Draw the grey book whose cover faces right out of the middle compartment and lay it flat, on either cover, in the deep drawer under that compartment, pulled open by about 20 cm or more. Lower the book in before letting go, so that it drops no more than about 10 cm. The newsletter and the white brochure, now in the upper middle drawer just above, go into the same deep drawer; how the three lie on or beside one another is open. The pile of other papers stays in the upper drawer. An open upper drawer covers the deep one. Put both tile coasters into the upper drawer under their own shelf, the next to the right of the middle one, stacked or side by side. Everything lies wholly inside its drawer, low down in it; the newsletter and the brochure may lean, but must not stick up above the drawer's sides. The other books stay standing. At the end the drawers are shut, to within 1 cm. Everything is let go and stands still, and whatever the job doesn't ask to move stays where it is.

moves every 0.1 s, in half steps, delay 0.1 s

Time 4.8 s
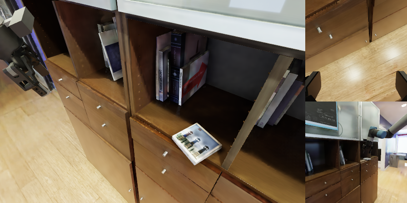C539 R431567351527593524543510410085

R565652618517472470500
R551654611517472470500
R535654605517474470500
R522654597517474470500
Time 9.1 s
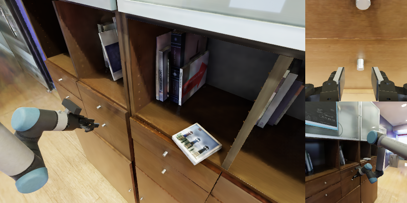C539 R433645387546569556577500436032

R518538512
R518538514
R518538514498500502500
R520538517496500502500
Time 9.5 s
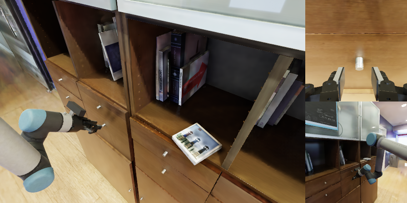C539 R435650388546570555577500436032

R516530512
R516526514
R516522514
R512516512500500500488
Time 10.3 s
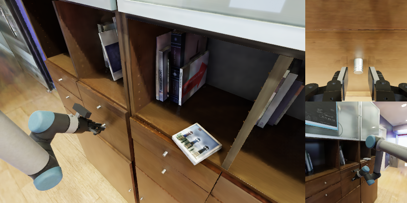C539 R437655391545571554577500436020

hold
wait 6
R500500500500500500492
R500500500500500500492
R500500500500500500492
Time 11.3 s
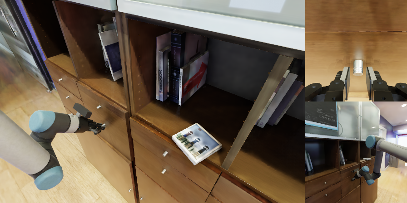C539 R438655391545571554577500436020

hold
hold
hold
hold
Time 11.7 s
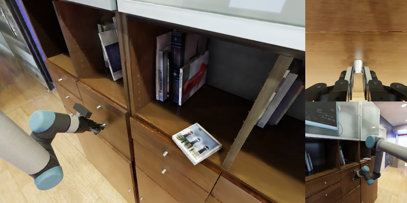C539 R438655391545571554577500436012

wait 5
R500500500500500500488
R500500500500500500488
R500500500500500500488
hold
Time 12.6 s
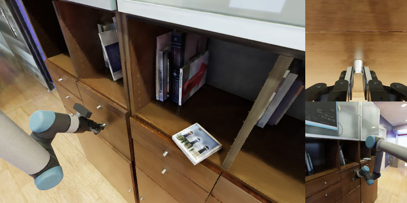C539 R438655391545571554577500436011

R498496496500500500489
R498496496500500500489
R498496496500500500489
R498496496
R498496498
hold
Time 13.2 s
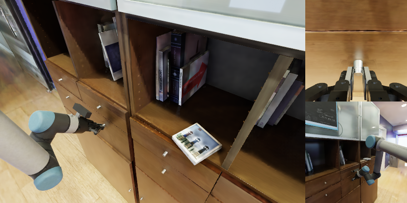C539 R437655391545571554577500436011

hold
R494498492
R486498484
R481498475500500500490
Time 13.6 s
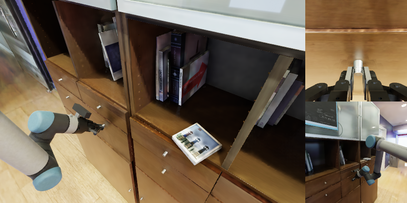C539 R437655390545571554577500436011

R475496469
R473496465498500502490
R471496463
R471498463
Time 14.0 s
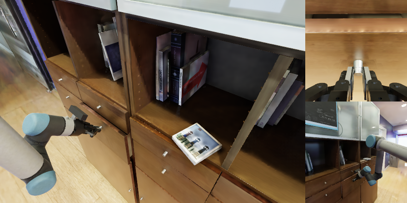C539 R433655386544572554577500436011

R477498469
R477498469496500504490
R475496469494500504490
R473496467492500506490
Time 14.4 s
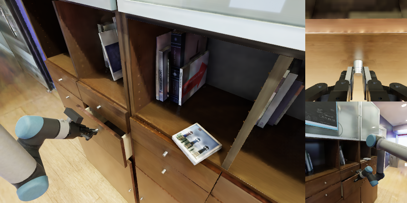C539 R430655382543573553577500436011

R471498465492500508490
R471498465490500508490
R471498463490500508490
R471498465490500508490
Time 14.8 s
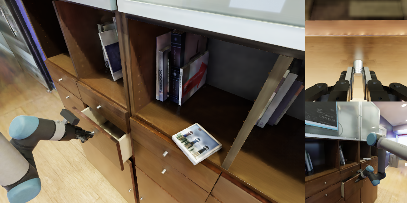C539 R426655377541576550577500436011

R471498463490500508490
R471498463490500508490
R471498463490500508490
R471498463490500508490
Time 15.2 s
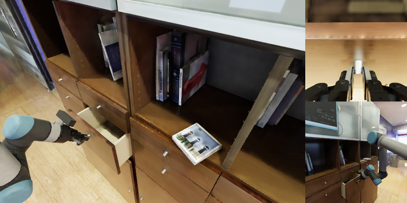C539 R423654373538580546577500436011

R469498463490500508490
R469500463490502508490
R469500461490502508490
R477500469492500508490
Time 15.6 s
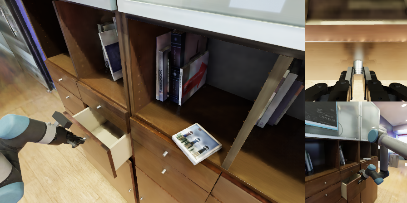C539 R419654368536583543577500436011

R477500469492500508490
R475500469492500508490
R473500467490500508490
R471500463490500508490
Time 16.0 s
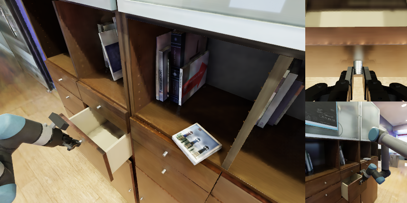C539 R416654364533586540577500436011

R469500461490500508490
R469500461490500508490
R469500461490500510490
R473500465490500508490
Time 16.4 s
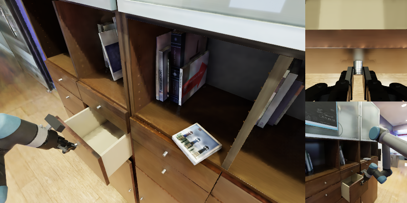C539 R412654360530588536577500436011

R473502465490500508490
R471502465490500508490
R471502463490500508490
R469502461490500510490
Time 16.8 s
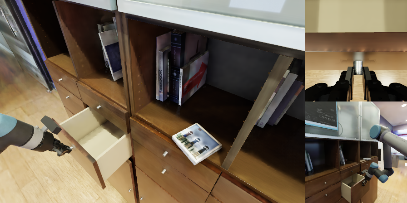C539 R408654356527590533577500436011

R469502461488500510490
R467502459488500510490
R467502459488500510490
R473502467490500508490
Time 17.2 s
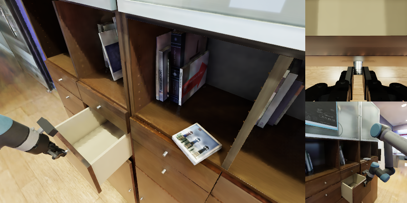C539 R405654351524593529577500436011

R473502467492500508490
R473502467490500508490
R471502463490500508490
R469502461490500510490
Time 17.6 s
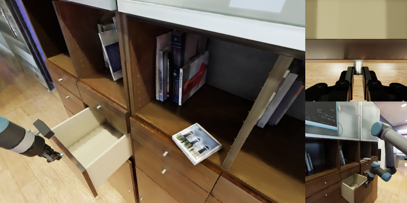C539 R401653347521594525577500436011

R467502459490500510490
R467502459490502510490
R467502459488502510490
R475502467490500508490
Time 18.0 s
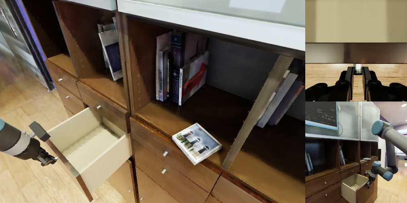C539 R398653343517596522577501436011

R477504471492500506490
R479504473
R481504475
R483504480
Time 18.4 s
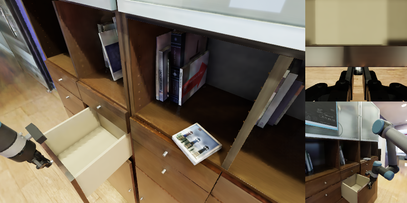C539 R395653340515597519577500436011

R488504484
R492504490
R496504494500500500519
R498504496500500500519
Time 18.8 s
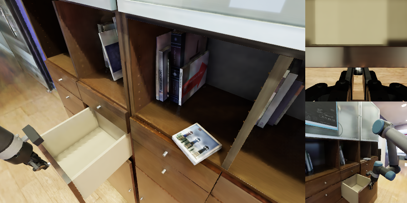C539 R394653338515597519577500436011

R498504498500500500519
R500504498500500500519
R500504498500500500515
hold
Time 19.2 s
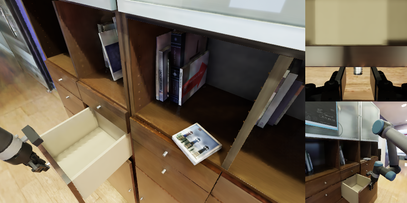C539 R393653338515597519577500436030

hold
hold
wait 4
R498486500500500500510
R498474498500500500510
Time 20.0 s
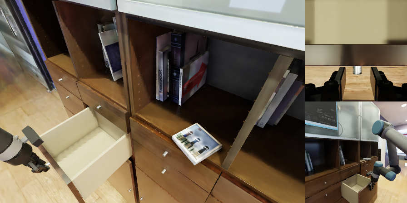C539 R393654338515597519577500436030

R496464498500500500510
R496456496500500500510
R496452496
R496450496
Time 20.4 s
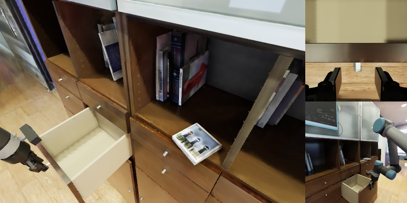C539 R393650337515597519577500436040

R498458496
R498458498
R500456498
R500454500
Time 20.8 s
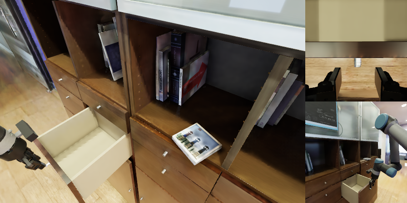C539 R393645337515597519577500436040

R500450500
R500448500
R500448500
R500450500
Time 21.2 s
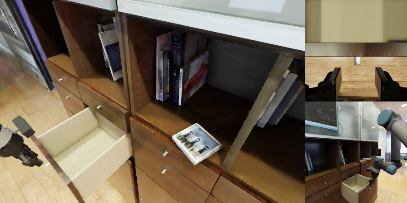C539 R393639337515597519577500436040

R500462500
R500474500
R500484500
R500492500
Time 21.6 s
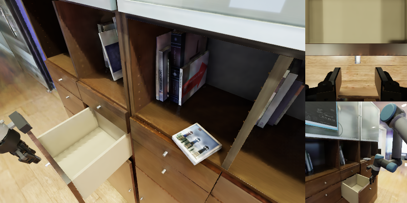C539 R393635337515597519577500436040

R500496500
hold
hold
hold
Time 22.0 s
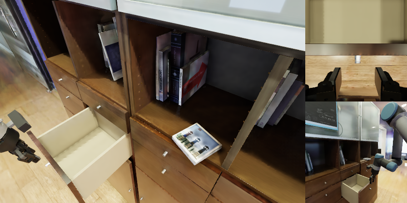C539 R393634337515597519577500436040

hold
R506500506502500498500
R523492523506502492500
R549480549514502482500
R580464580525504473500
R607446613535504463500
R628424639545504453500
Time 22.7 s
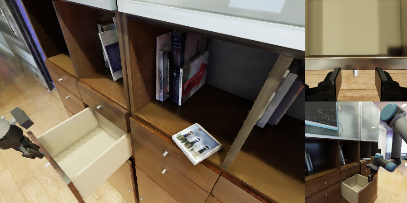C539 R399631343523594525576499435040

R640400660555504445500
R642378672564502440500
R633358678570500436500
R620342675574500434500
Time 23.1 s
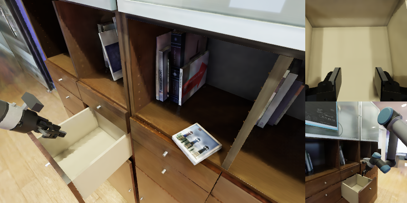C539 R417619362544578545574496433040

R598330665578498434500
R574326650578496436500
R551330629578494438500
R527340609574492442500
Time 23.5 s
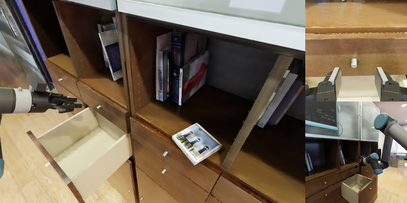C539 R429599381561545565574497433040

R510356588567492448500
R494376568557492455500
R487400550547492463500
R485430534535494475500
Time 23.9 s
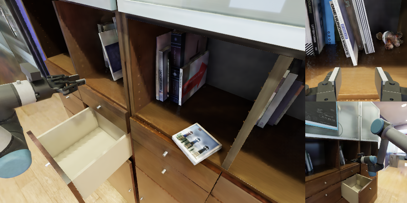C539 R431581392565513575576499434040

R487456522522496485500
R492476514512496490500
R494490508506498496500
R496496506
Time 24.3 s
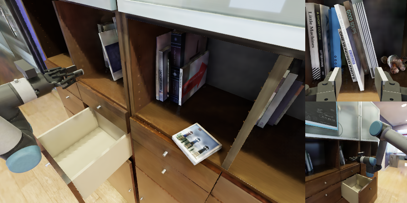C539 R430576394564501577577500436040

R498500504
R498502504
R498502504
R498502504
hold
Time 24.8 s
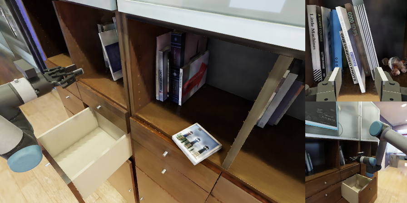C539 R429576394564501577577500436040

hold
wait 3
R508502508498500498500
R514502518496502494500
R519504529494502492500
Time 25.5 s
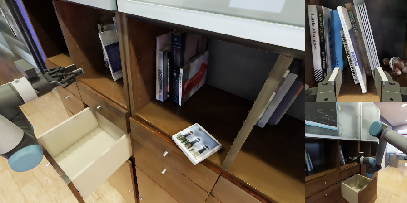C539 R429576395564501577577500436040

R523504535494502492500
R525506539492502490500
R527506541492502490500
R527506541492502490500
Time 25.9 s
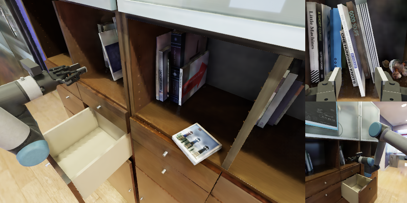C539 R432577399565500576576495435040

R521504533492502492500
R521504533492502492500
R523504533492502492500
R525506537492502492500
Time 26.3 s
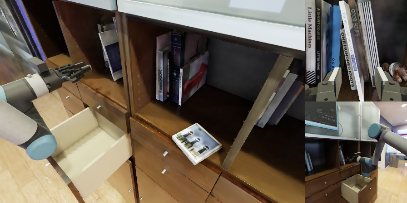C539 R435577403565500576575490435040

R525506539492504492500
R527506541492504492500
R527506541492504492500
R527506541492502490500
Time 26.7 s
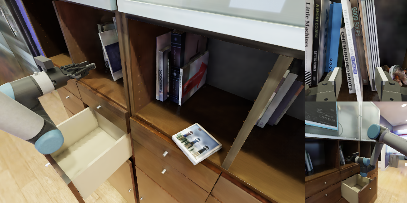C539 R438578408566501575574486434040

R521504533492502492500
R521504533494502492500
R523504533494502494500
R525504537494502494500
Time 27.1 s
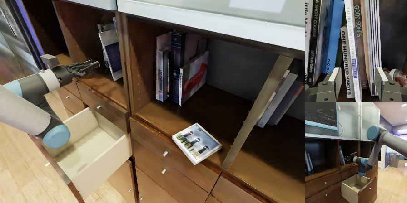C539 R441578412567500574573481434040

R527504539494502494500
R527504541492502492500
R527504541492502492500
R527506541492502492500
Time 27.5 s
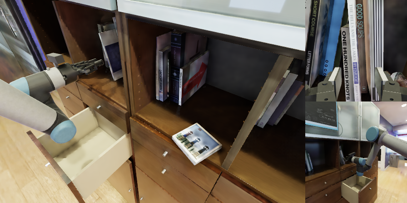C539 R444579417568500574572478434040

R529504539494502494500
R531504539
R533502537
R533502537
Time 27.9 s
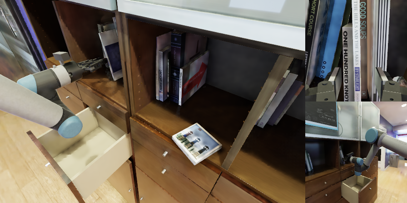C539 R448579422568500573571474434040

R533502537
R531502535
R529500533
R527500531
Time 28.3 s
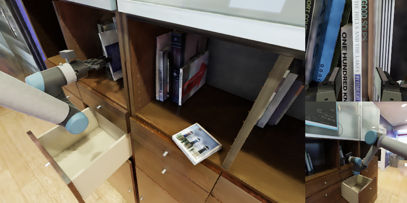C539 R452579426568500573570474434040

R521500523500500498485
R514500514500500498485
R508502508500500498485
R504502504
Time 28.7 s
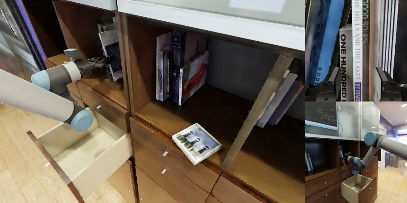C539 R454579428568500573570474434031

R502502502498500500493
hold
hold
hold
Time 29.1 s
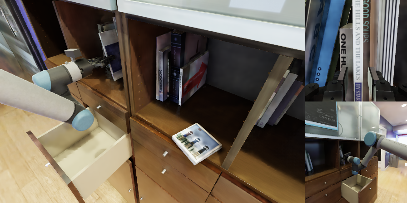C539 R454580429568500573570473434024

hold
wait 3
R500496500502500500490
R500496500502500500490
R500496500502500500490
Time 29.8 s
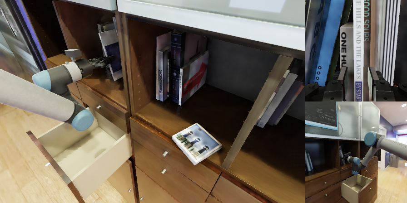C539 R454580429568501573570473434024

hold
hold
hold
hold
